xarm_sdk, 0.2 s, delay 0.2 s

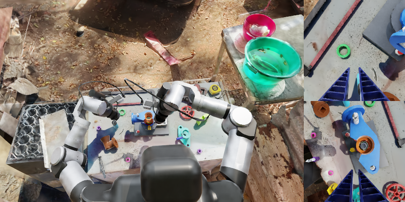R 404 -18 202, 3 34 -94, 94 -33 -9, 12. L 488 210 103, 23 -32 -92, -80 -60 1, 20. Camera 18 17 1204, 44 -1 -90, -6 -100 -2
right.set_servo_cartesian([404.0, -18.0, 201.7, -174.7, -19.0, 68.8])
right.set_gripper_position(101)
left.set_servo_cartesian([488.2, 210.0, 103.1, 179.1, -23.2, -52.8])
left.set_gripper_position(165)

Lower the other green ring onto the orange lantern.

right.set_servo_cartesian([393.1, -36.6, 200.8, -170.6, -25.5, 60.7])
right.set_gripper_position(94)
left.set_servo_cartesian([510.7, 201.1, 74.0, 180.1, -15.5, -49.3])
left.set_gripper_position(158)
